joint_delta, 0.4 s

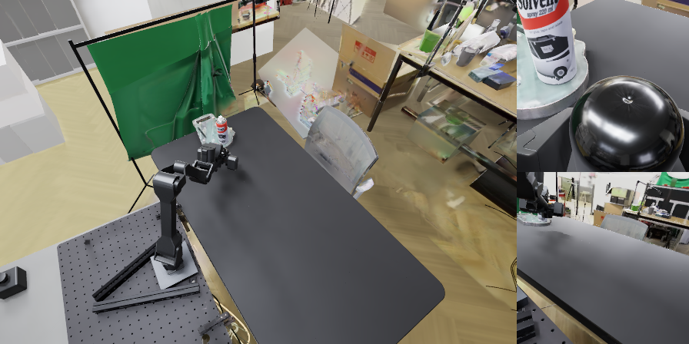R joints 44 115 55 36 1 1, 378 365 110, 66 63 -41, 69 -73 -1, 47. Camera 90 -495 1110, 30 54 -79, 88 -48 0

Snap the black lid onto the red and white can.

R556491664331494498457
